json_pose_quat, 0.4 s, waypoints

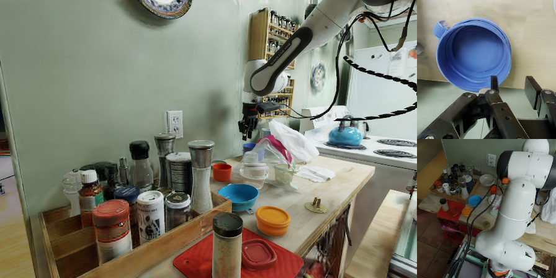R 654 -11 125, 16 -9 -98, -5 99 -10, 37. Camera 63 758 303, 74 -65 -19, -66 -75 1
{"arm": {"position": [0.654, -0.011, 0.125], "rotation": [0.079, -0.028, 0.995, -0.047], "gripper": 0.037}}

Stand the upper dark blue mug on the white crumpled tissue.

{"arm": {"position": [0.649, -0.013, 0.068], "rotation": [0.079, -0.029, 0.995, -0.047], "gripper": 0.036}}
